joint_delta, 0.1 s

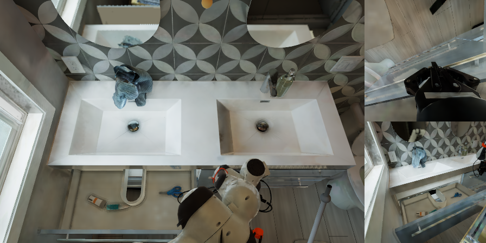R joints -69 33 6 -125 -16 165 -9, 279 -516 -121, 3 -15 -99, 64 76 -9, 0. Camera 86 -133 1098, 44 -11 -89, -25 -97 0

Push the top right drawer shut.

R489466498440493520482500
